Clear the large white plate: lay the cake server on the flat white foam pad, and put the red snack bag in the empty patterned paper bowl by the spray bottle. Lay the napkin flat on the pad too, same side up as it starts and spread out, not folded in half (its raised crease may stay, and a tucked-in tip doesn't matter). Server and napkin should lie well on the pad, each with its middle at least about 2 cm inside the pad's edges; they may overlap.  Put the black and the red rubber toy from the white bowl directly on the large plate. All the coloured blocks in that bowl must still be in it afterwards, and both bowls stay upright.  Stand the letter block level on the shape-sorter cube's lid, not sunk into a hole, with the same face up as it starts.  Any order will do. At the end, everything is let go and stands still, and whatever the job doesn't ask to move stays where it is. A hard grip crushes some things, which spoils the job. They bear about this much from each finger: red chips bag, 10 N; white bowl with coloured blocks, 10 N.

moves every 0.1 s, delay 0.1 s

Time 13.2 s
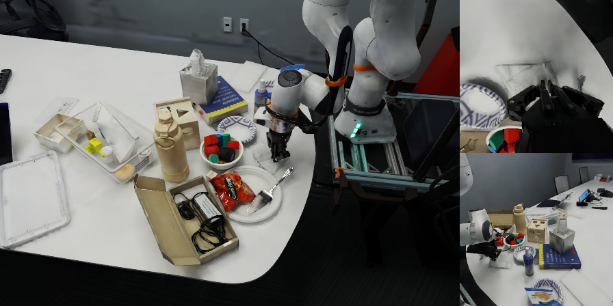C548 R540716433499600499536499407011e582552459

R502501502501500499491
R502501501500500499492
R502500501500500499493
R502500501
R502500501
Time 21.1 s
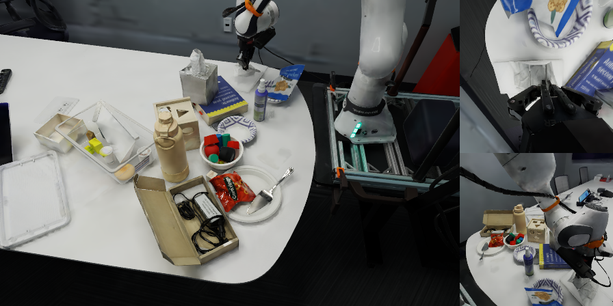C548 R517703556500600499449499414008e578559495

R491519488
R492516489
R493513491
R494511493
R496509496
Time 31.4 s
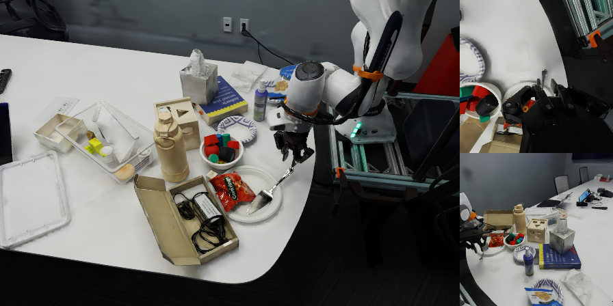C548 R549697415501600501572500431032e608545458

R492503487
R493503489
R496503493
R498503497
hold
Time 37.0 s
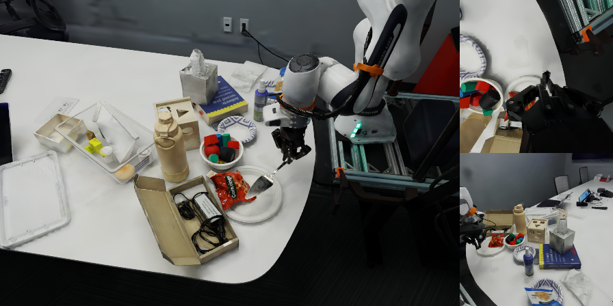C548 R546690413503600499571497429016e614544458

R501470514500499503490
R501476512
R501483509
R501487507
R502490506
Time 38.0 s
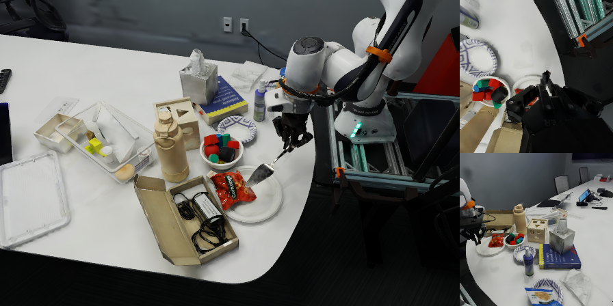C548 R546682417501600500571499430016e626544462

R501496502
hold
hold
R499502499
R499502499
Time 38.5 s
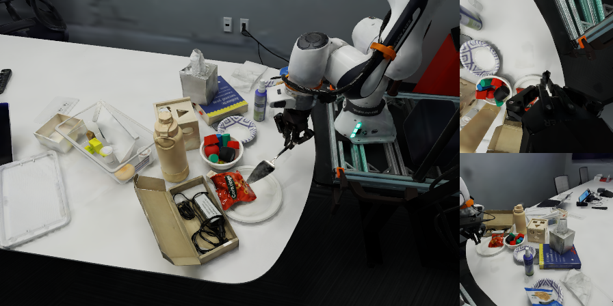C548 R546680418499600499571500430016e630545463

R499502499
R499502499
R499502499
R499502499
R499502499
R499502499
R498501499
R498500499
R497499498
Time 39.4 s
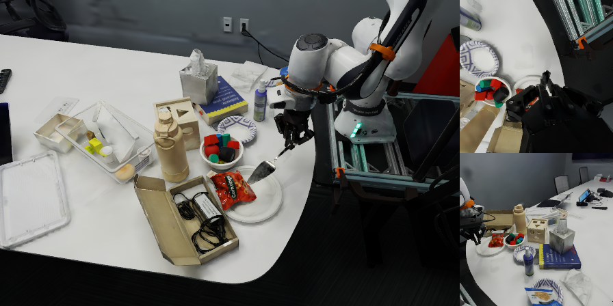C548 R547681418500600500571499430016e629545463

R497499498
R498499499
hold
hold
hold
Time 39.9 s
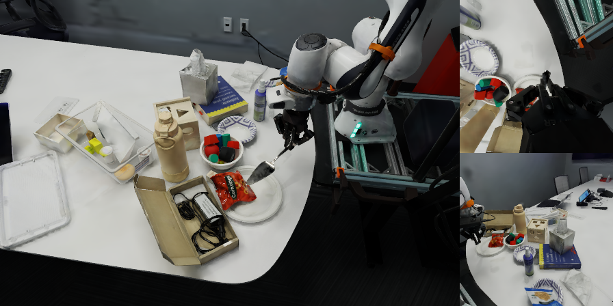C548 R546680417500600499571499430016e629545463

R498497507
R497494513500501501490
R494487528500503501490
R493479542500504501490
R493470562500505502490
R493464575501506503490
R495462585501507504490
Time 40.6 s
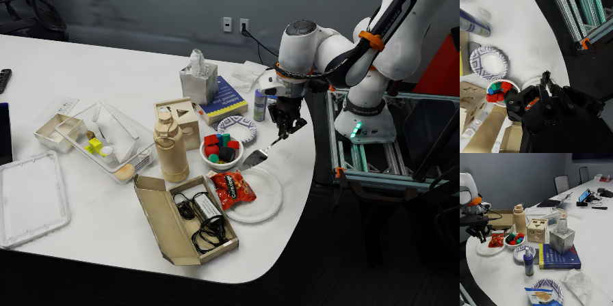C548 R541676428501600497567497426016e633545464

R497463589501507504490
R499467591501507504490
R500471591501507504490
R501477590502507503490
R502481589502507502490
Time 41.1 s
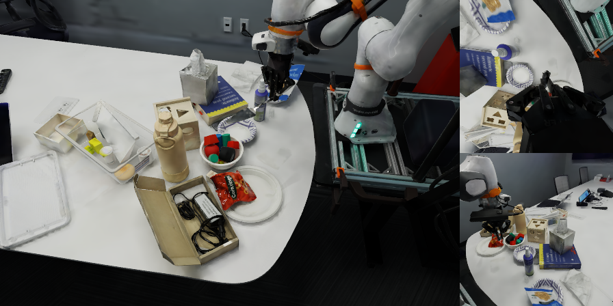C548 R536664461497600496559499419016e647549466

R503487589501507502490
R502490589501507501490
R503496589501507501490
R502503589501507500490
R502511589500507500490
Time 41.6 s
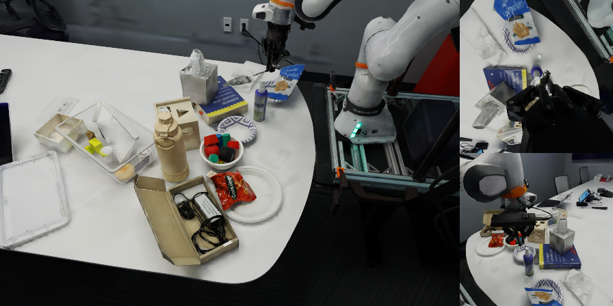C548 R537659495492600496549500413016e647549464

R501517589500507500490
R501524589501507499490
R502529589501507499490
R503535588501506499490
R505539587501506499490
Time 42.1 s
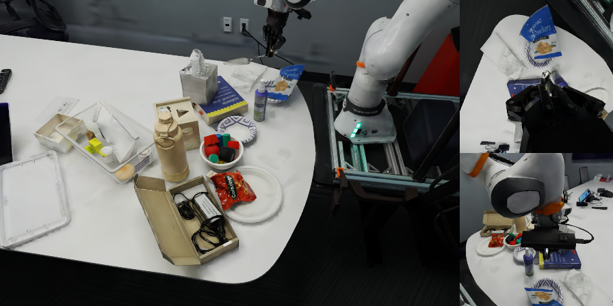C548 R539665527489599495539500408016e632545471

R506544583500507499490
R506548581500507499490
R507551578501507499490
R507554576501506499490
R506553570501505499490
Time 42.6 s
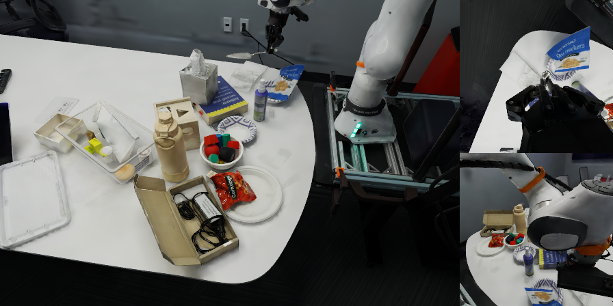C548 R544680557486599495529499404016e608546483

R506551566501505498490
R504549555501504498490
R501548545501503499490
R497546531
R495543522
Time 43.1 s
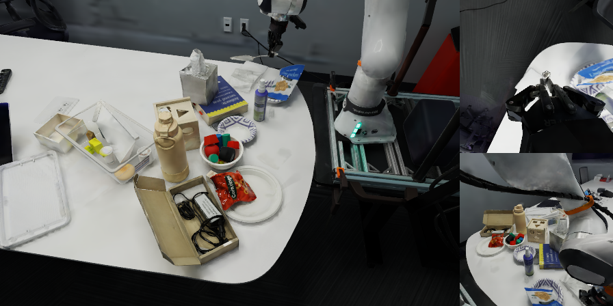C548 R548697578487599496521499402016e585555496

R493537514
R492531509
R492524505
R492519503
R492514502
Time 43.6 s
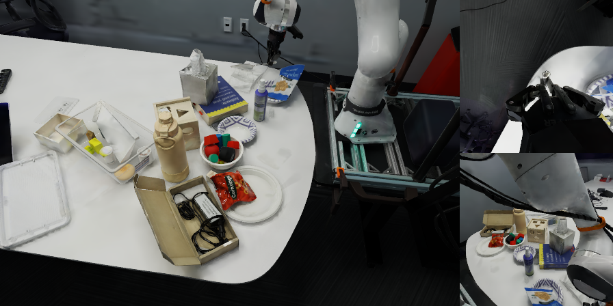C548 R549711582488599496521499402016e577564504

R493510501
R493505501
R493502500
R493499500
R493498499
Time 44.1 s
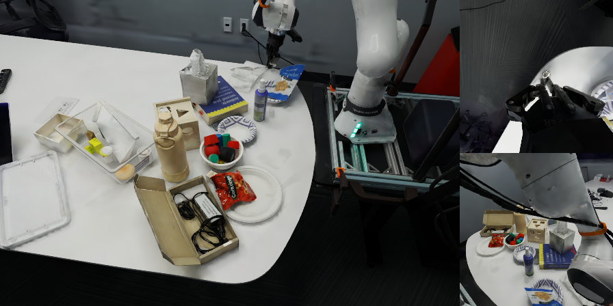C548 R549714583488599496521499402016e575567507

R493498499
R493499499
R495499498
R497498499
R499498499
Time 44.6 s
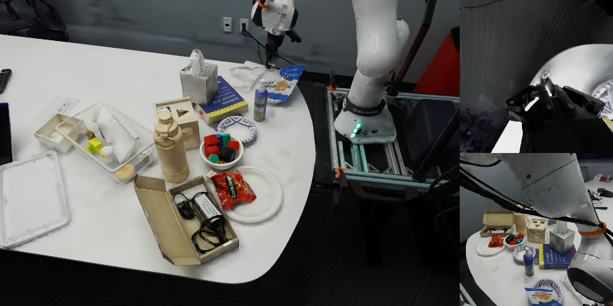C548 R547715583487599497522500402016e575567507

R500498499
R500498499
R500498499
R500498499
R500498499
R500498499
R500498499
R500498499
R500499498
R500500498
R501500498
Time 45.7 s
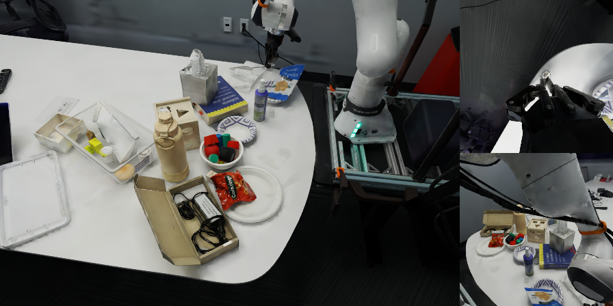C548 R547714583486599497522500402016e575566507

R501500498
R501500498
R501500498
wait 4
R500500500500501500515
R500500500500501500515
R500500500500501500515
R500500500500501500506
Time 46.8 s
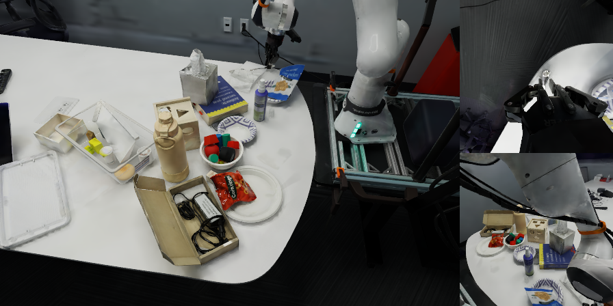C548 R547714582486599497522500402028e575566506

hold
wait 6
R500492501
R500483501
R498463492500497500500
R498445483500494499500
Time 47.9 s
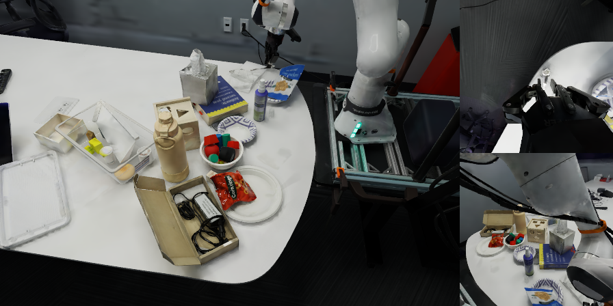C548 R546712583486599497521500402031e577564505

R493438458500487499500
R488437437500482499500
R486442420499478499500
R486446413499476499500
R488449412500475499500
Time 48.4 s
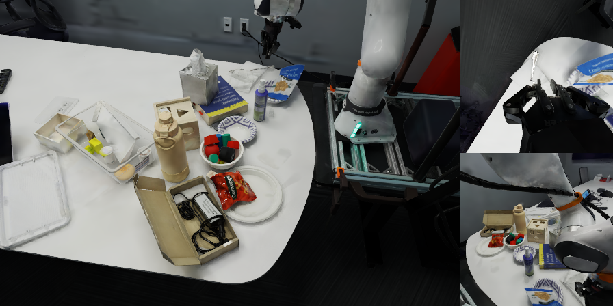C548 R541692569488599497539502408031e590552492

R490450414500475499500
R490453414501475499500
R489455414501475500500
R488460414501475500540
R488464414502475499540
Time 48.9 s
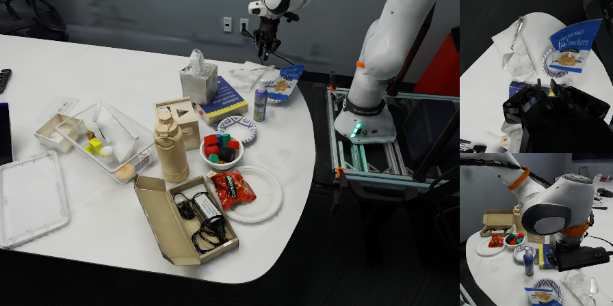C548 R534676538490599495566503425032e614544478

R488469415502475498540
R488473415503475498540
R487478416503475498537
R487482417503475498528
R486486417503475498519
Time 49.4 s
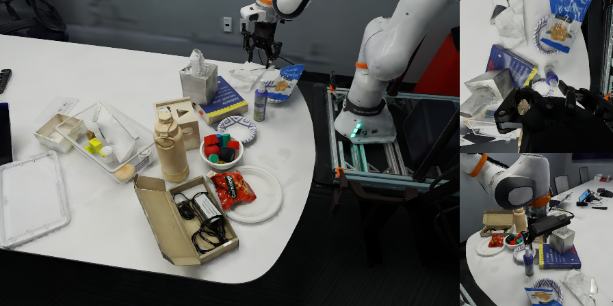C548 R526665505491599494587505451074e630544471

R485489417503475497510
R484492416502475497500
R482495415502476497500
R480499415502476497500
R477502415502476496500
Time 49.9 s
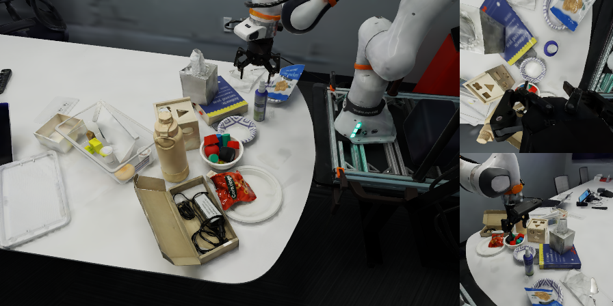C548 R521661472493600495598506483089e632545470

R475509415502475496500
R472515414502475495500
R470522414502475495500
R468527414501474496500
R467534415501474496500
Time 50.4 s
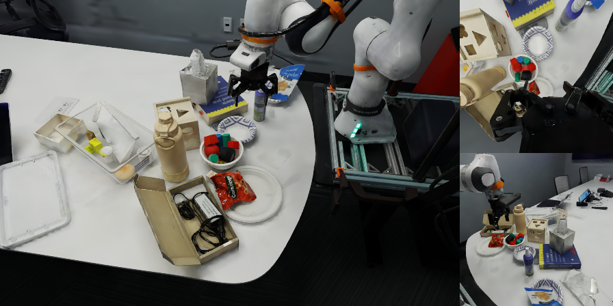C548 R515663440495600497599505514089e621544468

R467539416501473496500
R467541419501474496500
R467542423502475497500
R469542434503478497500
R471541443503480498500
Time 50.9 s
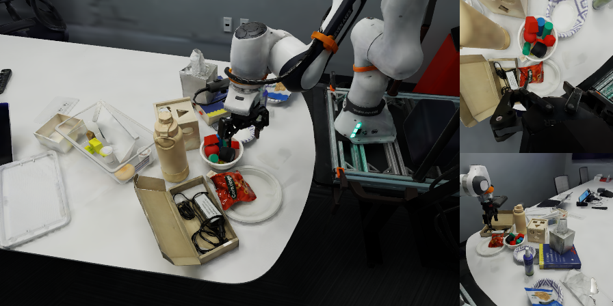C548 R508674411498600498590503543089e600546459

R475540456502484498500
R478539467502487499500
R481536478502491499500
R484533485502493499500
R487527491501495499500
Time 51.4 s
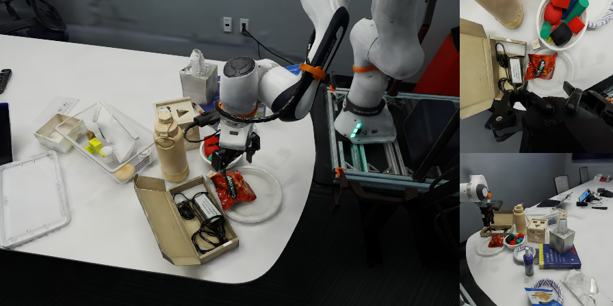C548 R504685397500600499583501556089e585552452

R489522494501496500500
R491516496501496500500
R492512497501496500500
R492509498501497500500
R492508498501497500500
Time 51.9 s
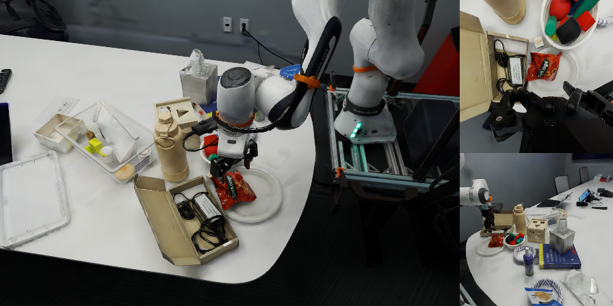C548 R503690395501600499582500557089e580555451

R492508498501497500500
R493508498502497500500
R493507499
R495506499
R497503500
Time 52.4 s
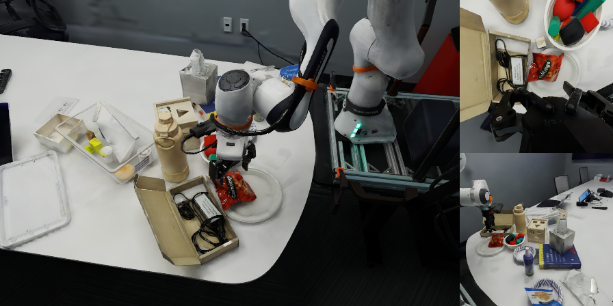C548 R501691394500600499581500559089e579556450

hold
R500499502
R501498502
R502498502
R502498502
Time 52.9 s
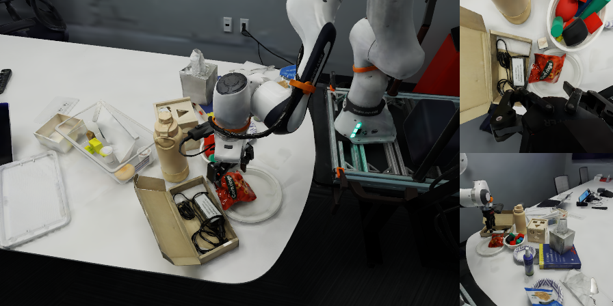C548 R500692394500600500581500559089e577557449

R503498502
R502498502
R502498501
R501497501
R501497501
R501497501
R501498501
hold
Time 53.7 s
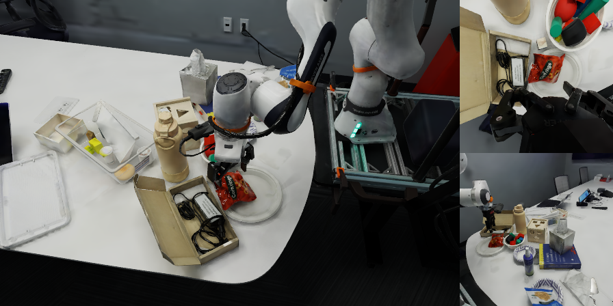C548 R501692394501600500581499559089e578556449

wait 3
R501507501499502500500
R501514501499504500500
R501526501499506500500
R499536500499509501500
R498543498499509501500
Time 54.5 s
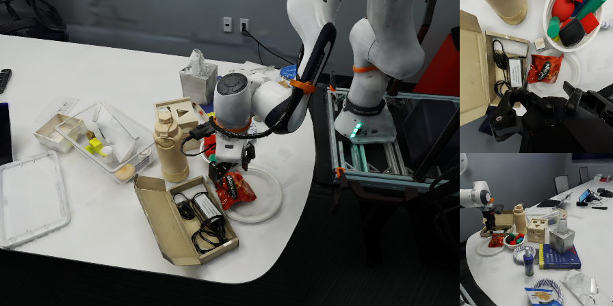C548 R502694396501600501582498558089e577557449

R497546496499508501500
R496542495499506501500
R495537494499505501500
R494530494499504502500
R493525493499503502500
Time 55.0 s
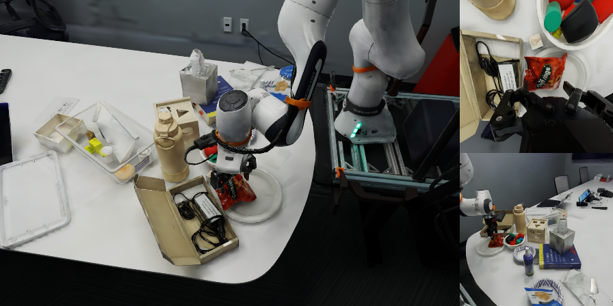C548 R503706397502600501585498553089e571561447

R492520493499503502500
R493518493499503501500
R493514493499503501500
R492512493499502501500
R492510493498502502500
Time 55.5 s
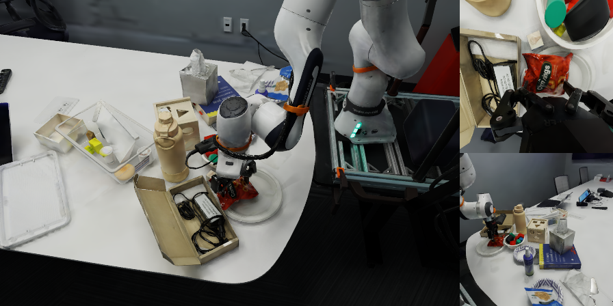C548 R503711397502600501585498552089e569564445

R492509493498502502500
R493509493499502502500
R494509494
R495508495
R496506496
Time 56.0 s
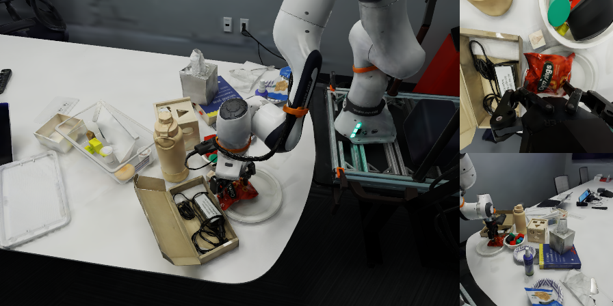C548 R502712396501600501586499551089e568564445

R497505497
R499504498
R499504499
R500504499
R500504499
R503502501
R507500502
R510500504
R514500506
R518500507500508500500
